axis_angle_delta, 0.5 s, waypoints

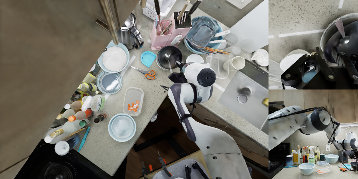R 764 -363 102, 30 -23 -93, 88 45 17, 32. Camera 718 3 861, 5 -3 -100, -44 -90 0

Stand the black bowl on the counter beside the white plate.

position: 1.5 -1.5 -3.0; rotation: -0.35 -0.91 0.23 0.5; gripper: 3.2
